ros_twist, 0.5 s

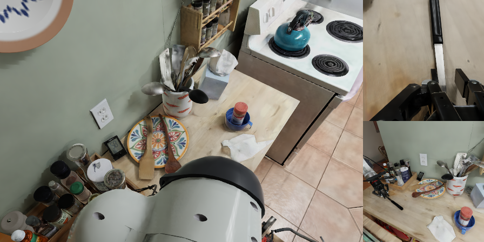R 317 -3 22, -14 -71 -69, -98 19 1, 30. Camera 149 54 866, 39 -44 -81, -75 -66 0

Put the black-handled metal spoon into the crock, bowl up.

twist: {linear: {x: -0.001, y: 0.000, z: 0.000}, angular: {x: 0.01, y: 0.01, z: 0.00}}
gripper: {position: 0.030}
